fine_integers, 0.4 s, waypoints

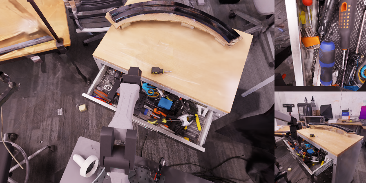R 364 85 -47, -5 -2 -100, 100 4 -5, 53. Camera 168 -5 770, 30 17 -94, 44 -90 -2
36367,8497,-4715,-21566,-22546,709,5260

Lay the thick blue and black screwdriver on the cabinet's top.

37167,8998,-9958,-21816,-22464,306,5264
